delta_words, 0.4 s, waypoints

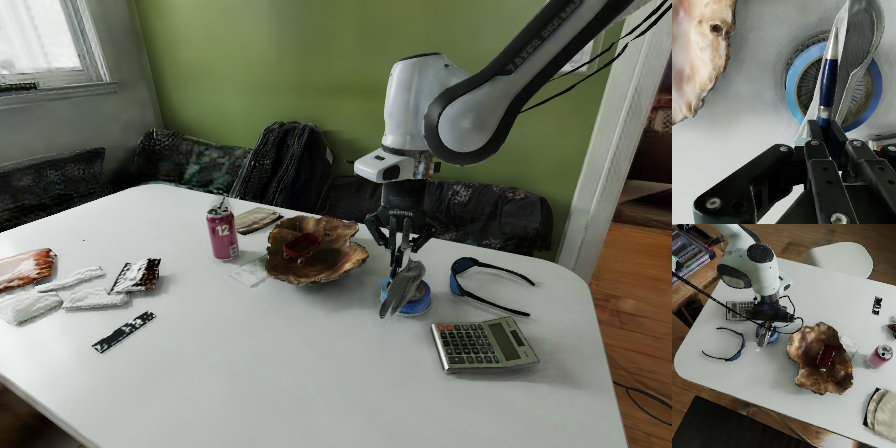R 108 348 558, -4 100 -1, 97 3 -26, 11. Camera 453, -1 44 90, 100 2 0

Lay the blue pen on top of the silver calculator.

R right 105 down 5 near 117 cw 5 tipright 3 close 11
